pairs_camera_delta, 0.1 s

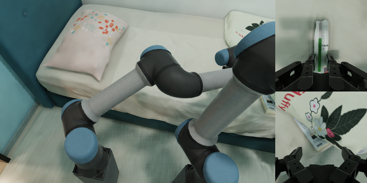R 770 -22 840, 14 47 87, 73 54 -42, 85. L 534 -57 1084, 0 60 80, 15 79 -60, 22. Camera 864, 0 -60 -80

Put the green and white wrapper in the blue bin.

R: position x=+0 y=+0 z=+0 rotation rx=-0.1 ry=+0.0 rz=-0.1 grip=+1 | L: position x=-36 y=-37 z=-51 rotation rx=+0.0 ry=-1.7 rz=-2.4 grip=-22
